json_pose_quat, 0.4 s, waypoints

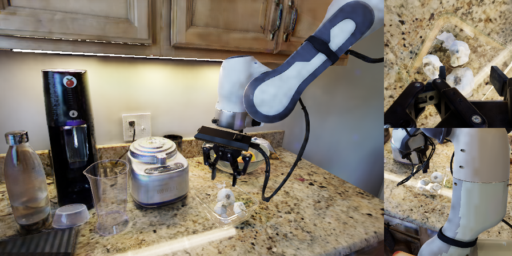R 526 348 135, 0 0 -100, 78 63 0, 59. Camera 65 670 465, 87 -40 -30, -40 -91 5
{"arm": {"position": [0.526, 0.348, 0.135], "rotation": [0.001, 0.430, 0.903, 0.000], "gripper": 0.059}}

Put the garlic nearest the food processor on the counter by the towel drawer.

{"arm": {"position": [0.527, 0.347, 0.021], "rotation": [-0.001, 0.433, 0.901, 0.000], "gripper": 0.060}}
